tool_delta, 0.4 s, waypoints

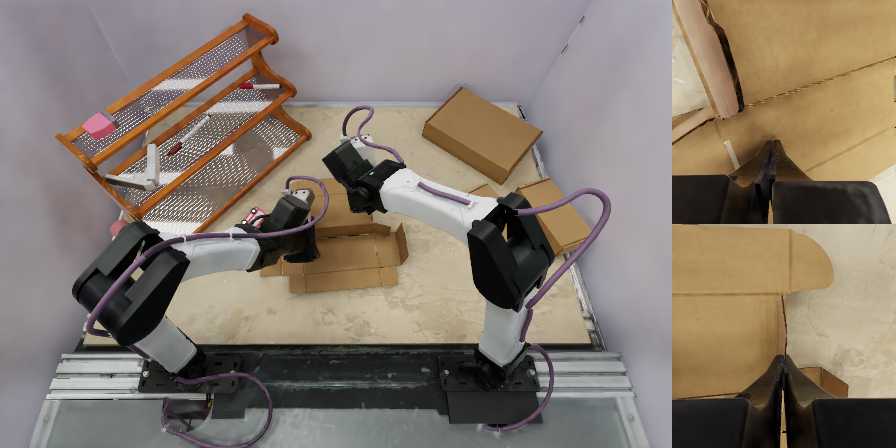R 78 765 487, 10 77 63, 98 -20 9, 2. L -45 841 387, 39 79 47, 92 -37 -15, 0. Camera 861, 0 88 48, 100 -1 0

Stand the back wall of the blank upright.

R501500498500500500498 L496497501502498501500
